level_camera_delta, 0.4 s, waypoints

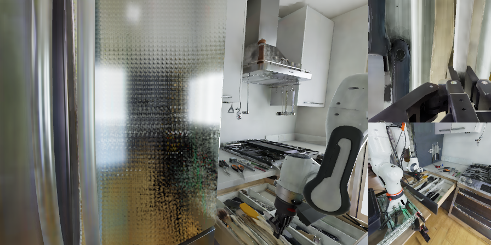R 401 503 562, -10 99 8, -90 -5 -44, 12. Camera 429, 0 9 100, 100 -3 0

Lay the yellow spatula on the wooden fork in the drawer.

R505514502501503501488
